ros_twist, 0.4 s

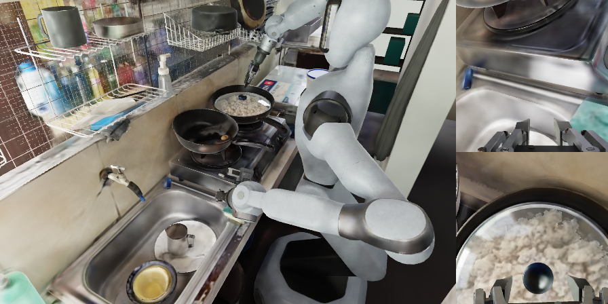R 465 -303 463, 39 18 -90, 43 -91 0, 64. L 289 279 260, 56 -50 -66, -82 -46 -35, 28. Camera -82 953 998, 37 -73 -57, -89 -46 0

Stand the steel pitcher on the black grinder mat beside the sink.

right_twist: {linear: {x: 0.000, y: 0.000, z: 0.000}, angular: {x: 0.00, y: 0.00, z: 0.00}}
right_gripper: {position: 0.065}
left_twist: {linear: {x: 0.074, y: 0.109, z: -0.051}, angular: {x: -0.06, y: 0.40, z: 0.45}}
left_gripper: {position: 0.034}
